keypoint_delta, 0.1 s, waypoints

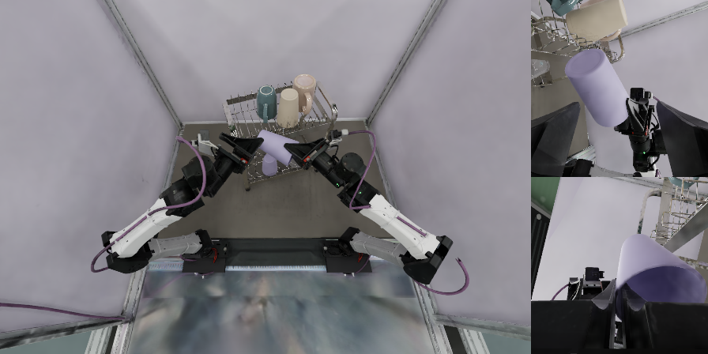R 57 524 401, -67 -15 72, 1 98 22, 5. L -52 506 384, 49 3 87, 32 -94 -15, 92. Camera 965, -3 87 49, 100 3 0

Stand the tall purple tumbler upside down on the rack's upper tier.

R496479493505479496501468495 L498496500499497499502498501
